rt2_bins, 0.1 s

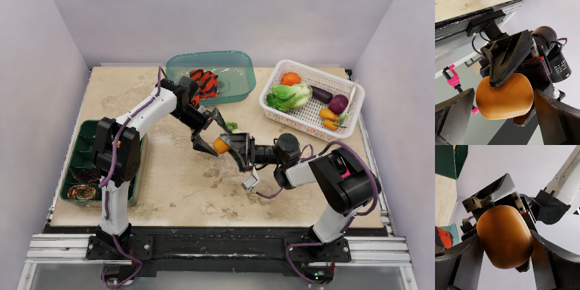R 279 -11 207, 1 100 4, -24 -4 97, 55. L 277 -8 203, -36 -79 -50, 56 -61 56, 74. Camera -154 6 977, 48 0 -88, 1 -100 0

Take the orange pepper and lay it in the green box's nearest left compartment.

0 128 128 128 128 128 128 132 128 128 128 128 128 128 106
